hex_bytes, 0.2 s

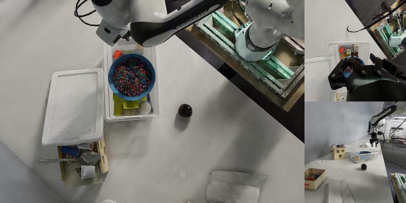R -46 1033 362, 20 98 2, 98 -20 7, 66. Camera 1204, 0 99 13, 100 0 0

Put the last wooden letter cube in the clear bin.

7F87F88118037FC809010
